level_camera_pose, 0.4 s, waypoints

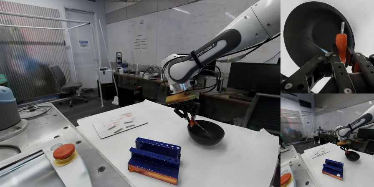R 256 357 618, 36 91 -19, -84 41 37, 19. Camera 458, -1 31 95, 100 2 0
R564589404536591481416541537019

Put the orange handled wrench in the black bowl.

R564589405535592482417539539059
